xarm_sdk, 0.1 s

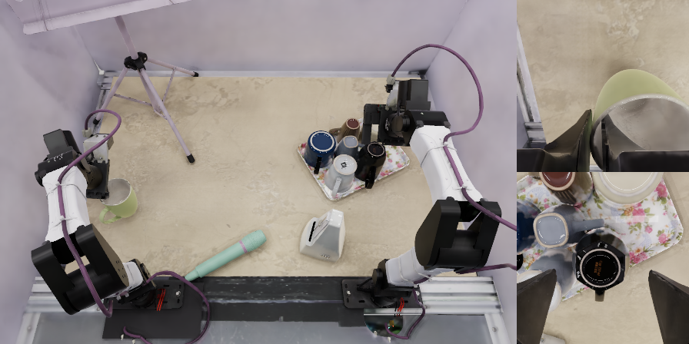R 376 -320 163, 57 -2 -82, -5 -100 -1, 86. L 240 420 111, 39 4 -92, -2 -100 -5, 6. Camera -152 18 966, 47 -1 -88, 0 -100 0
right.set_servo_cartesian([375.6, -319.8, 163.0, -179.5, -34.6, -3.0])
right.set_gripper_position(850)
left.set_servo_cartesian([239.7, 419.8, 110.5, -176.8, -22.8, -2.4])
left.set_gripper_position(62)

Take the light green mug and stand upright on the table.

right.set_servo_cartesian([372.6, -319.7, 162.9, -179.2, -33.9, -3.3])
right.set_gripper_position(846)
left.set_servo_cartesian([240.8, 417.0, 109.5, -178.0, -22.8, -1.8])
left.set_gripper_position(0)
